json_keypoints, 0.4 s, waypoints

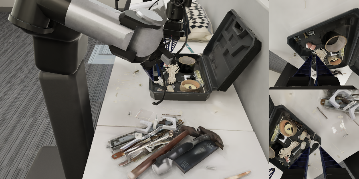R 307 50 98, 19 -2 -98, -74 -66 -13, 35. L 373 311 95, -6 -20 -98, 94 -35 1, 15. Camera 290 -860 670, -7 82 -57, 100 7 -1
{"right": {"points": [284.1, 52.2, 215.8, 327.3, 68.0, 101.6, 286.7, 31.4, 94.5]}, "left": {"points": [380.7, 334.9, 212.0, 389.6, 305.2, 94.7, 356.5, 317.7, 94.4]}}

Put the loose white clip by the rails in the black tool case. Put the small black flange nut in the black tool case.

{"right": {"points": [305.0, 86.2, 186.3, 332.1, 87.8, 69.0, 317.3, 74.4, 67.1]}, "left": {"points": [385.8, 353.2, 154.0, 387.1, 326.4, 36.6, 368.3, 333.2, 36.5]}}
